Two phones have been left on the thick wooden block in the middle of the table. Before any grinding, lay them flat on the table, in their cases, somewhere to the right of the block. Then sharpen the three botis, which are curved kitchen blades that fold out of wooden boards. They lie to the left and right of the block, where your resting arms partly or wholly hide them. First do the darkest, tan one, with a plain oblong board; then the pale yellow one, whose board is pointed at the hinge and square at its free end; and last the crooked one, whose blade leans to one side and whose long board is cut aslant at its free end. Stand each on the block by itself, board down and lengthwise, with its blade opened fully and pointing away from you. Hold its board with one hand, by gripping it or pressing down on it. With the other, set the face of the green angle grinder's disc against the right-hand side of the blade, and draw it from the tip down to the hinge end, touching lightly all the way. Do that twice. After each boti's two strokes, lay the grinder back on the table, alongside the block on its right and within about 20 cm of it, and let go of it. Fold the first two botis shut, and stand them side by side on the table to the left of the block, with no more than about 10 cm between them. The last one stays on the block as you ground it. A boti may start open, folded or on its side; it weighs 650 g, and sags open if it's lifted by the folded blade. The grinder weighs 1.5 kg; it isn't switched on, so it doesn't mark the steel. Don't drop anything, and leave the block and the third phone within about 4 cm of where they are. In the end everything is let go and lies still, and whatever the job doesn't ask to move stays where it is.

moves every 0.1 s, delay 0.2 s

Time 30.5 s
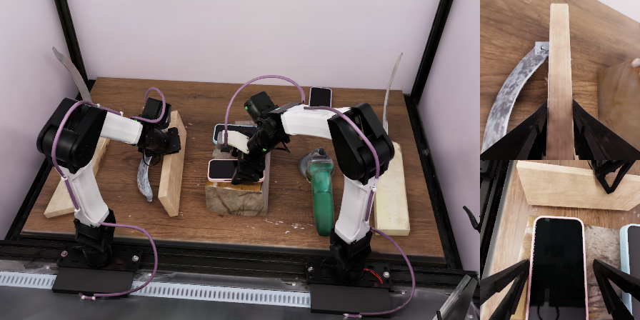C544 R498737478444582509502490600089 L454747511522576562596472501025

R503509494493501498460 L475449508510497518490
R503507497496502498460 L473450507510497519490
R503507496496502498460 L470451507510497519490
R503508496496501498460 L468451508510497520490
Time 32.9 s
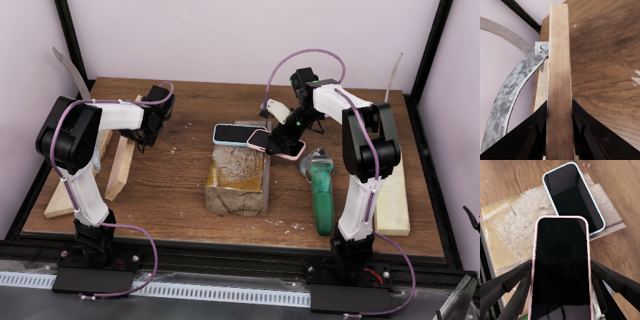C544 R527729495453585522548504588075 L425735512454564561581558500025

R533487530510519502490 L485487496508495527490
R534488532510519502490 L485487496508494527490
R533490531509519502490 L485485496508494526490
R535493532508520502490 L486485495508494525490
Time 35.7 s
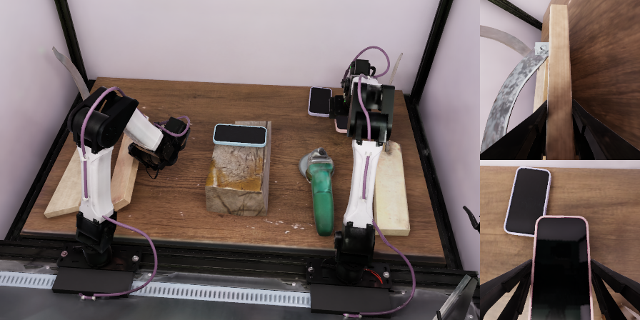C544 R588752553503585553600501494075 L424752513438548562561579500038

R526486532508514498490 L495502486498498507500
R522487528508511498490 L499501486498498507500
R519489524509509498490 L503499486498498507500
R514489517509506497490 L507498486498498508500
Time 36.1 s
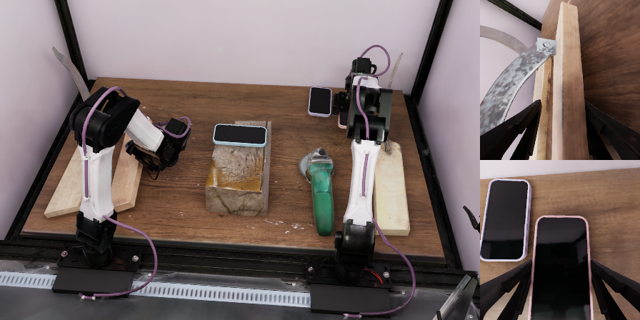C544 R594757561508584553599501483075 L424754513438548562561579500052

R512487515509505497490 L510496488499498508500
R511487514509504497490 L508493490500497508500
R510490511507504497490 L505491491501497508500
R509493509506503498490 L502488492502497508500
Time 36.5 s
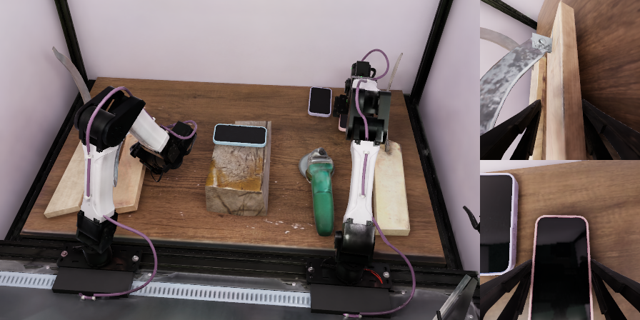C544 R595761563510585552598501479075 L428756512439550561561579497052

R509496507505503498490 L500487493503498508500
R508498506504503498490 L500487493503498508500
R508501505503503498490 L500487493503498508500
R508502504503503498490 L500487494503498508500
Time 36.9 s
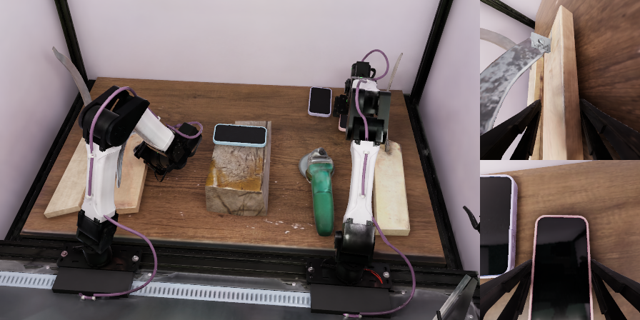C544 R596761563511584552598501479075 L430757511438551560562579497052

R508502504503503498490 L501487494502498508500
R508502504503503498490 L502487494502499508500
R508501504503503498515 L501487494502499509500
R508501504503503498515 L499487494503499509500
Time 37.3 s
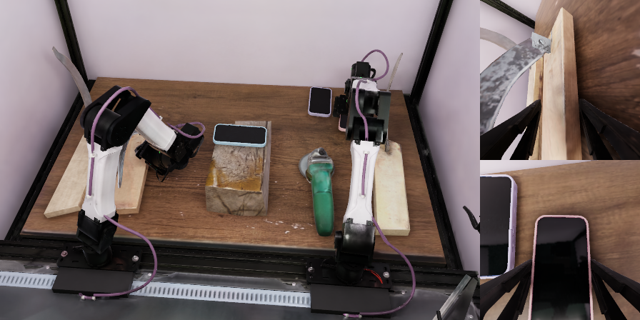C544 R596762563511584552598501479075 L431757511438551559562578497052

R507501503503503498514 L497487494503499509500
R505500500 L496486495503499509500
R503500498 L496487494503499509500
R502500496 L496487494503499509500
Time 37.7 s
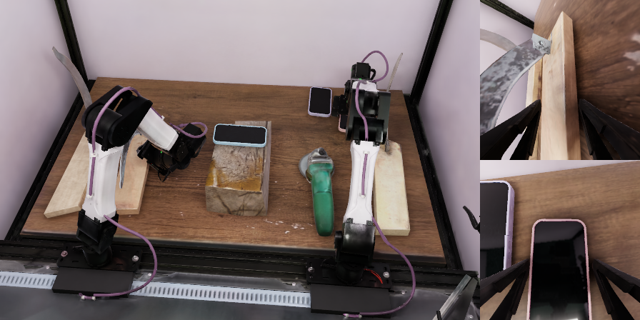C544 R597762565513582555597500477087 L432757511438551560562578497052

R500500495 L496487495503499509500
R500500495 L494489496502498507500
R500500495 L494493497501499505500
R500501495 L494495497500499504500
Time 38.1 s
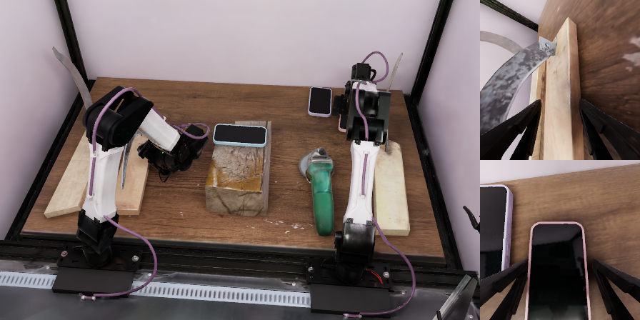C544 R597762566514582556597500476087 L433755511437548561559580499052

R500501495 L494496498500499503500
R500500495 L495497498500499503500
R500501495 L495497498
R500501496 L496498498
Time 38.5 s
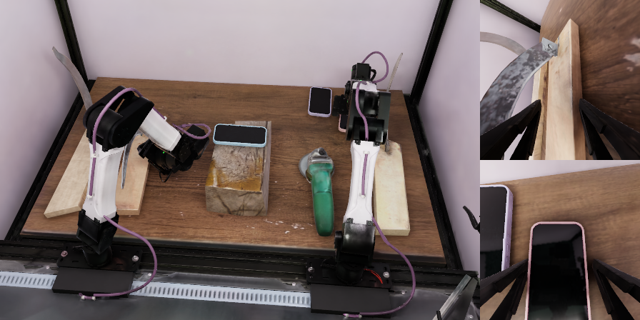C544 R597762566514581556597500476087 L433754511436546561558581500052

R500501496 L496498498
R500501496 L496498498
R500500496 L497499498
R500500497 L497500498
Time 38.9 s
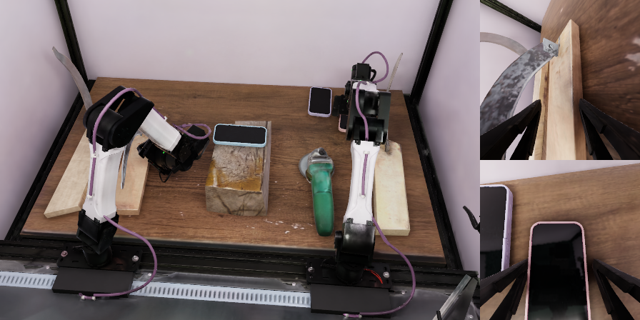C544 R598762566514581556597500476087 L433754510435545561557582500052

L498500499
L498501499
L498501499
L498501499
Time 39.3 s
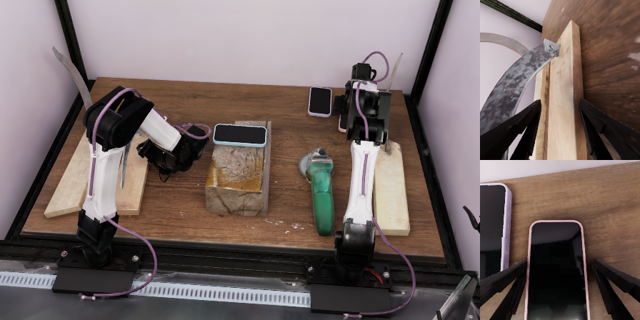C544 R598762565514582556597500476087 L432753510435545561557582500052

L498501499
L499501499
L499501499
L499502499
L499502499
R500493501500497499500 L499502499
R500487501500495499500 L500502500
R497473499500489498500 L500498500500500498500
R494459498501484497500 L500494500501501496500
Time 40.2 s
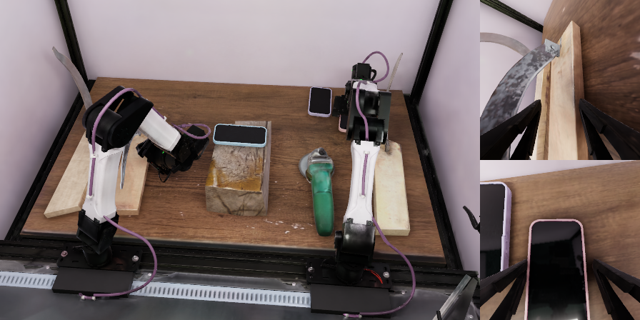C544 R598762564514583555597500476087 L432753510434544561556583501052

R484453492503480496500 L500485500502502492500
R475449490507478496500 L501478501503503488500
R467446490510478497500 L504474504504503486500
R461444494514477497500 L509474506505505483500
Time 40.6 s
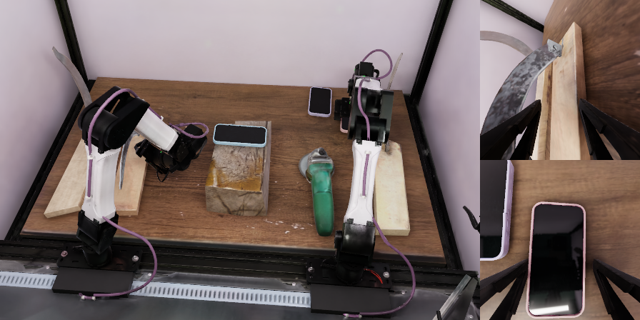C544 R597761557510588547599496487088 L431750509435545561558582502052

R457445499515476498500 L515477507505507481500
R454450499515476498500 L515478506504507480500
R462456511516481499500 L513486507503506483500
R463457510516481499500 L514486507502506483500
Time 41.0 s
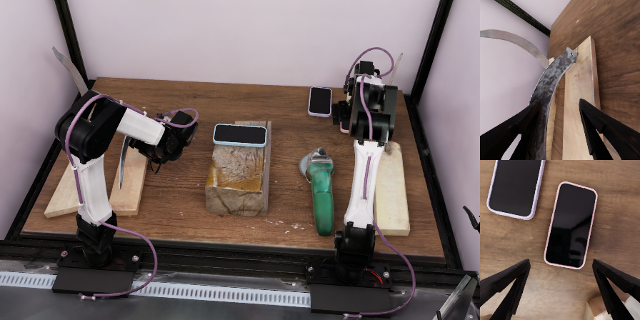C544 R590753545504589545600494504088 L429740508441547565566575506052

R462457508516480499500 L515486507502507483500
R458456501515478499500 L519483507502509480500
R464457508516482500500 L522487508502509482500
R461455509516482501500 L523487507503510481483
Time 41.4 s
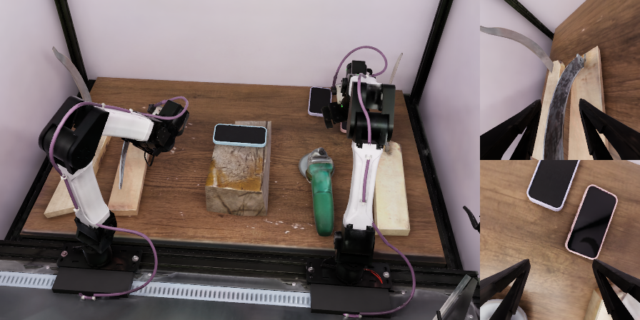C544 R581749539498589545598492520088 L427733508445550567573568509052

R457459506515481501500 L524487507503510480483
R451462500513478501500 L523482506504511477489
R448461498513477500500 L519485498506511476500
R445459499513477501500 L518492491506512475500
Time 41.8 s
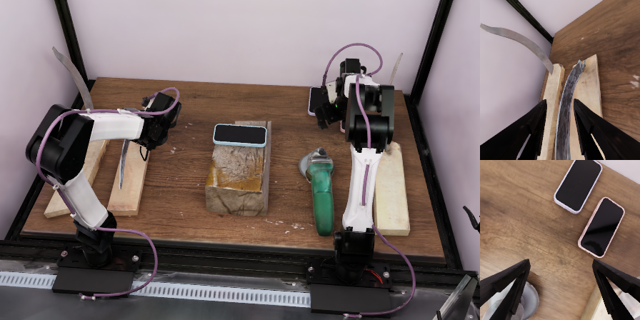C544 R573743534493588546594490534088 L427727507451553570579560510036

R444461498513477501500 L517500484505512476500
R444463498512477501500 L518503483506512475500
R444466498511477501500 L518502484507512474500
R443466498511477502500 L517503483507512474500
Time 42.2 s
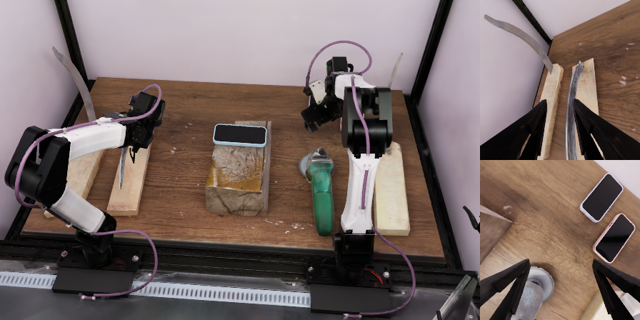C544 R561738528486588546585487551088 L424723501462554575587547511036

R456471503510482503500 L520501492505511478500
R455470503510483503500 L521500492505511478500
R452469502510482503500 L521500490505512478500
R445466500511480503500 L518503483505512477500
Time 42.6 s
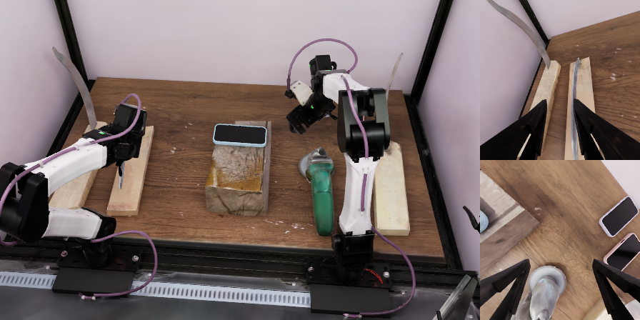C544 R549735523480588542574485566088 L421722493472554579594533511036

R452465505512483504500 L519500489505512480500
R451461506513483504500 L521495489506512479500
R450459506513482505500 L520498488505513479500
R445456505513480505500 L518501482505514478500
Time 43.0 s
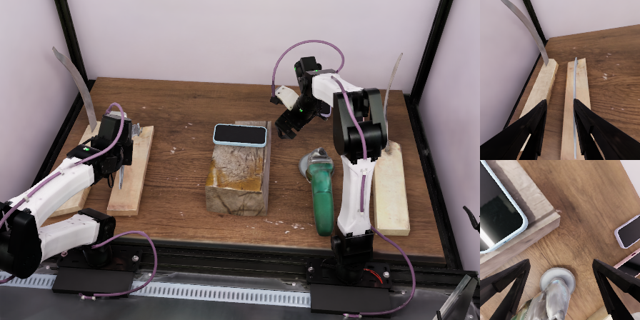C544 R539735518477590536563486576088 L419723486480552583597520511036

R452457509513484506500 L519498488504513481500
R449457507513483506500 L524496497503513486500
R448459505512482506500 L528499504499514490500
R443458503511480506500 L527497507500513491500
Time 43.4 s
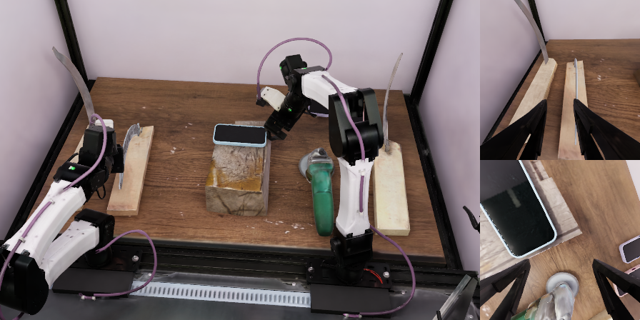C544 R529732514473591533551484584088 L416723480487549586599507511036

R450462506511484506500 L526494508502512491500
R448467504510483506500 L525492509503511492500
R449475502508483506500 L522491509503509492500
R448476502507482505500 L519490508504508493500
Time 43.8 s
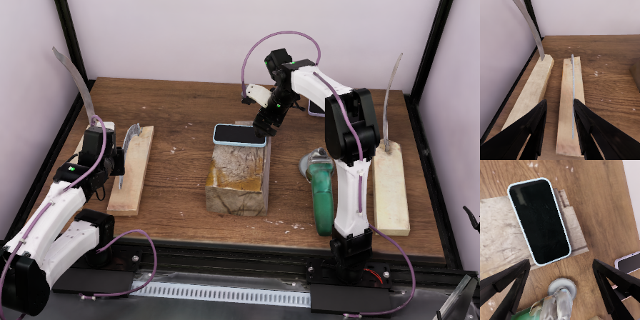C544 R519726511470590531538481591088 L418725479491552585600506508036

R451477505507484506500 L516489507504507494500
R459487507507485506500 L512488505505505496500
R468496508506487507500 L507491503504503497500
R474500511506488507500 L503493501
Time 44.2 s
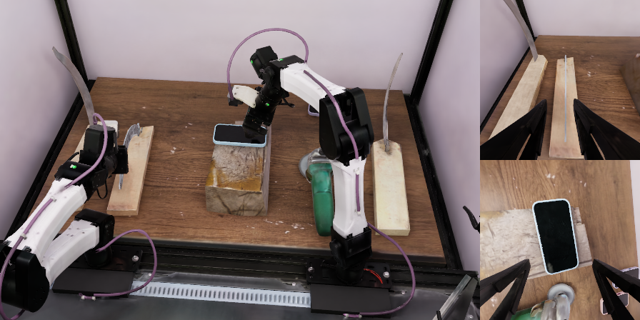C544 R510723508468591527525480595088 L421725481497552586600501502036

R474502512506488507500 L500496500
R475503512506489508500 L498497500
R475504512506490508500 L498497500
R475503512506491508500 L498497500
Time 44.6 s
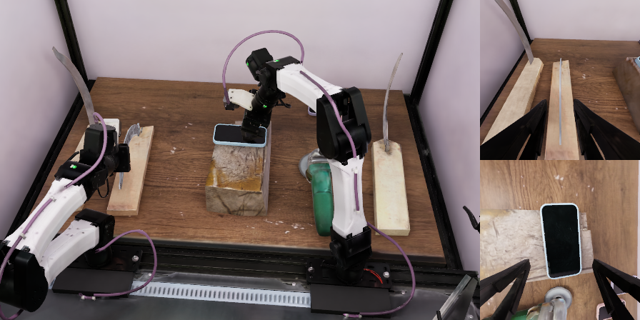C544 R508725507467591524517480597088 L423723481501550587600499500036

R475502513506491508500 L498497500
R474501513506491509500 L498497500
R475499513506492509500 L498498500
R475497513506494509500
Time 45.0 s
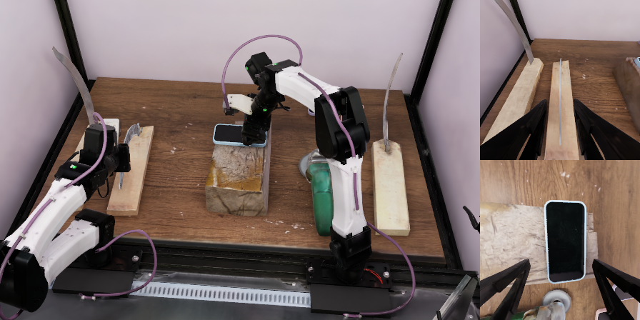C544 R508728506467592522511481597088 L423723481501549587600499500036

R476494514506495509500
R476493514506496509500
R477494513506496509500
R477493513506496509500
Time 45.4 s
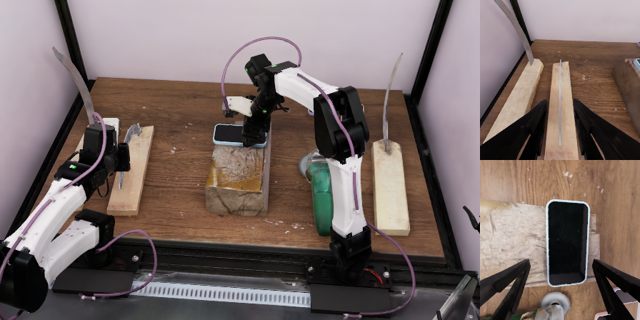C544 R508730506466592521509481598088 L423723481501549587600498500036

R478493513506497508500
R483492511505498507500
R488491510505499505500
R492491507504499504500
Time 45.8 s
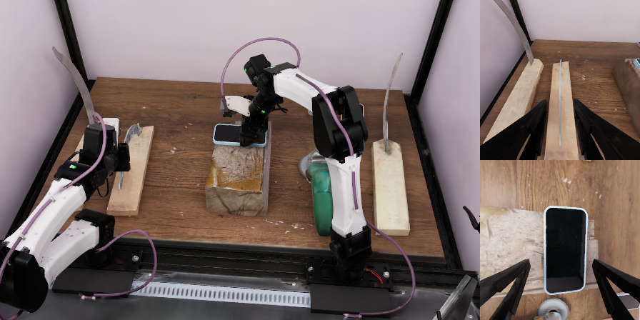C544 R505730508462590522508480598088 L423723481501549587600498500036

R496492506503500502500
R499493504
R501495503
R501496502
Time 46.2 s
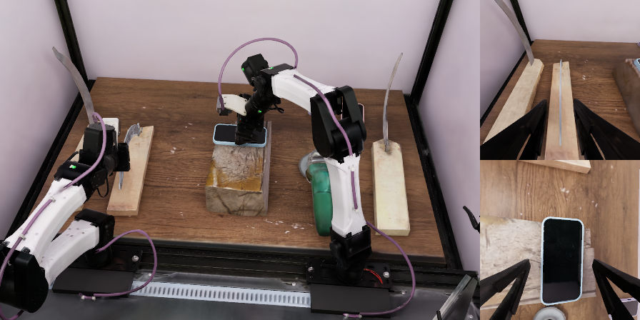C544 R502729509458588523507477597088 L423723481501549587600498500036

R502499500
R502500500
R502501499
R502501499
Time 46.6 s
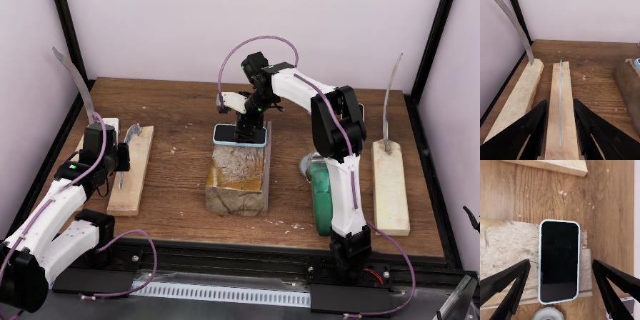C544 R501728510458587524507476597088 L423723481501549587600498500036

R502501499
R502501499
R502501499
R502501499
R502501500
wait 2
R501501500 L500503500
R501502500 L500506501
R501506500 L500514503499501501500
R501510500 L500521506
R501514500501501500500 L500530508
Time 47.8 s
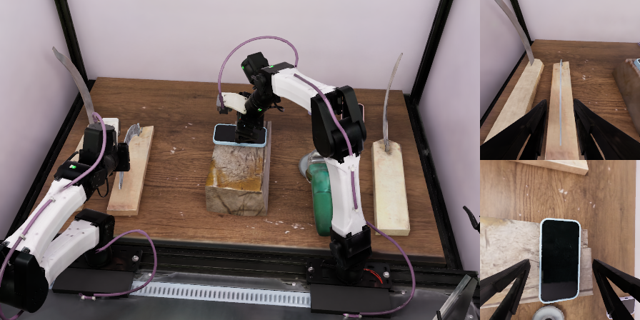C544 R502728509458588524507477597088 L423723481501549587600499500036

R501519500 L502537510499503500500
R502522499 L503530512500503500500
R501519500 L504520514
R500514501502501500500 L505513518502503499500
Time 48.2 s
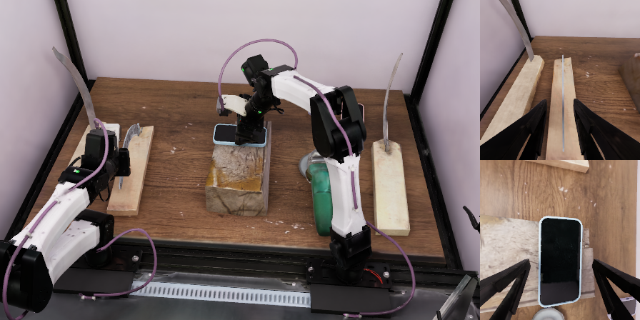C544 R502731509459588525507476597088 L422730483500550586600500501036

R500512500 L505512522502502499500
R500511499 L504515522
R500508498 L504515521
R500507501 L504510516503502499500
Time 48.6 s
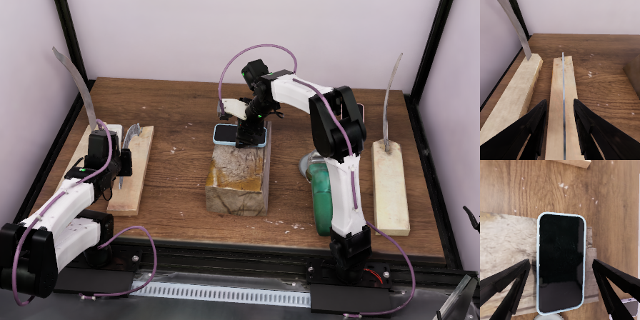C544 R502734510459588526507475597088 L422734488500551586600500500036

R500506504 L503505513504502498500
R501507506 L503503507504502498500
R501506510 L503503504503502499500
R501505509 L503506500502502499464
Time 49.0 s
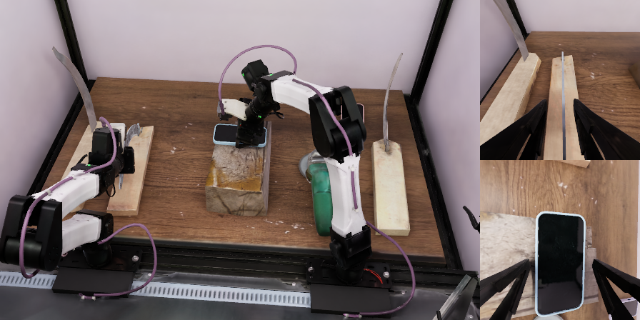C544 R502734510459588526508474596088 L422736493500551586600500500036

R501503508 L502508499500501500464
R501503504 L502510498499501500479
R501503504 L500510498
R501503504 L500510498
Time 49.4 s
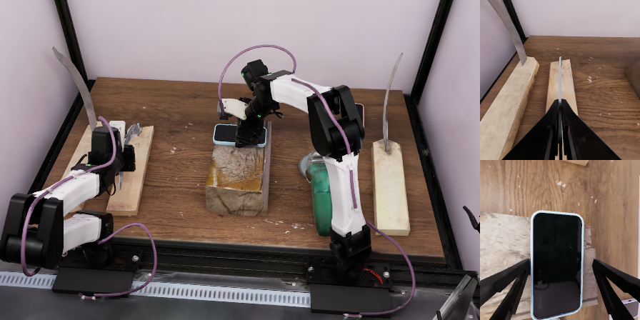C544 R502735512460588526508475596088 L423735494502549587600499498003

R501503504 L500510498
R501506503496500501500 L501496504498500500498
R500508502492500501500 L501482510497500500498
R500508501492500501500 L501479511497500499498
R500510500490500501500 L501472514491500500498
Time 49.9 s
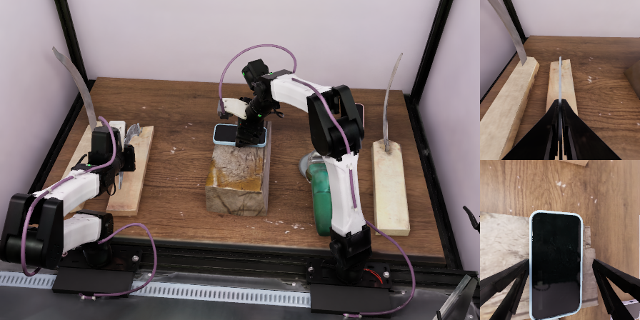C544 R502735512459588524508477597088 L423735494502549587600499498003

R500512498488500500500 L501468516488500500498
R500513495486500500500 L501463520483500500498
R500513492486500500500 L501463521481500500498
R500511491490500500460 L500465522480501500498
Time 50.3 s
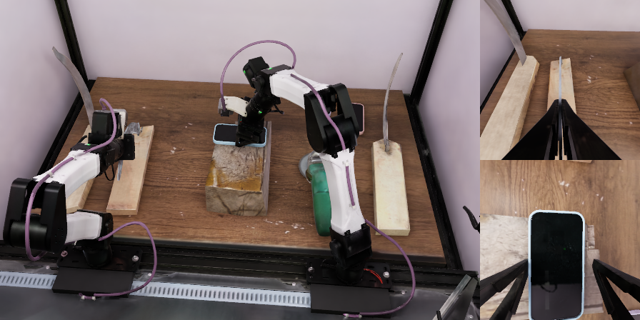C544 R502736513458589515509487599088 L423730497502560580600499498003

R500510491493500500460 L500468522479501500498
R500508495496500499460 L500472521479501500498
R501508496497500499460 L500474522478501500498
R501508496497500499460 L501476523478501500498
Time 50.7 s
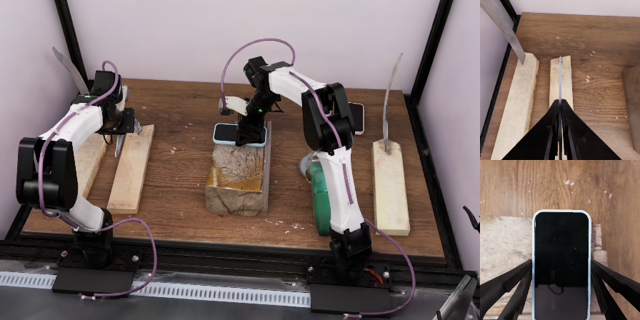C544 R502737512456590509508495599075 L423721505502578563600498499003

R501508496497500499490 L500478524478501500498
R499493497498500500490 L500481522479501500498
R498478499499500501490 L500484521480501500498
R498472499500500502490 L500488515485501501498
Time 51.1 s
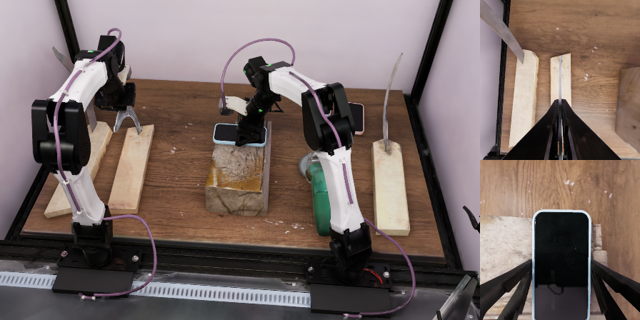C544 R502737512456590508508495600075 L423714513502591542600498499003

R511468505501502502490 L499491513487501501498
R524465510502505502490 L499493512488501501498
R527466512502505502490 L499493510489501500498
R533472515503506503490 L499496504492501500498
